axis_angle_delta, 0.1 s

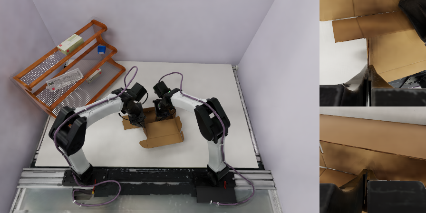R 311 -28 18, 14 32 -94, 22 -93 -29, 4. L 240 44 88, 10 -31 -95, 24 -92 33, 1. Camera -184 1 969, 52 -4 -85, 0 -100 5

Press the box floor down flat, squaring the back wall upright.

right position: -1.5 -0.6 -1.3; rotation: -0.61 0.78 0.16 3.2; gripper: 0.4
left position: 0.5 0.0 0.0; rotation: 0.20 -0.97 0.13 0.9; gripper: 0.0
